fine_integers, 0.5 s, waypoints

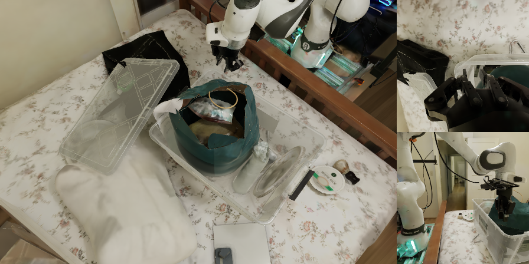R 474 -110 303, -3 -19 -98, -7 98 -19, 35. Camera 1008 339 1123, -30 -33 -89, -74 67 0
47441,-11042,30280,1058,-30924,2992,3468

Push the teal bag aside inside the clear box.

52069,-10534,24982,3414,-29396,3563,1
